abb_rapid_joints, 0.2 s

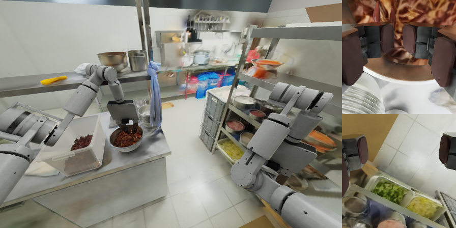R joints 153 -106 -63 -98 121 -142 -12, 360 -452 60, 1 -1 -100, 66 75 0, 101. L joints -6 79 139 39 -54 -112 -25, 676 295 81, 16 1 -99, -6 100 0, 23. Torso joints 265. Base. Camera 54 -1 683, 82 1 -58, 0 -100 -1
T_ROB_R: MoveAbsJ [153.5,-106.5,-62.8,-98.1,121.0,-141.5,-11.5], vmax, fine, tool0;
T_ROB_R: g_MoveTo 101.0;
T_ROB_L: MoveAbsJ [-6.3,79.1,139.4,39.3,-54.2,-112.2,-25.4], vmax, fine, tool0;
T_ROB_L: g_MoveTo 23.1;
Set_torso [265.0];
Set_base [0.0,0.0,0.0];

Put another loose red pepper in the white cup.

T_ROB_L: MoveAbsJ [-5.9,79.0,139.4,40.2,-54.2,-112.3,-26.3], vmax, fine, tool0;
T_ROB_L: g_MoveTo 25.9;
